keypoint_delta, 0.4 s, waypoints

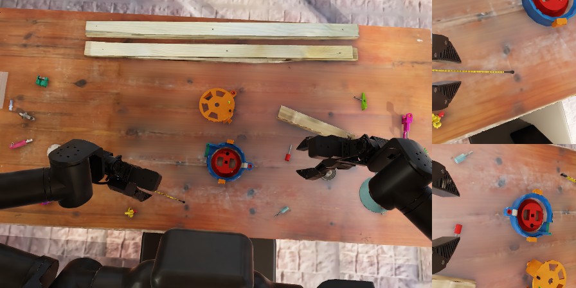R 244 997 183, -42 91 3, 7 0 100, 59. L -202 1064 109, 23 97 -8, -34 0 -94, 27. Camera 1122, 0 97 23, 100 0 0

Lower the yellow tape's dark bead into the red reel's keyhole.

R500500500500500495500500504 L503512500502498502499499493
